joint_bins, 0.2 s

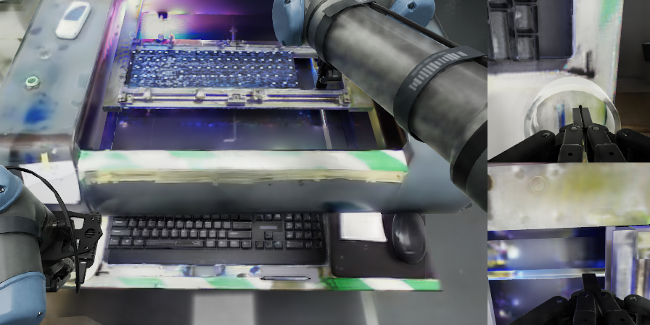R joints -89 -111 -86 -73 90 106, 631 -393 134, 0 0 -100, -96 26 0, 0. L joints -83 -91 -131 -48 90 111, 411 191 17, 0 0 -100, -97 26 0, 3. Camera 141 -31 700, 50 -20 -84, -29 -95 5

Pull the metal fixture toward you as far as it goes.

132 147 103 134 128 132 0 128 128 128 128 128 128 52
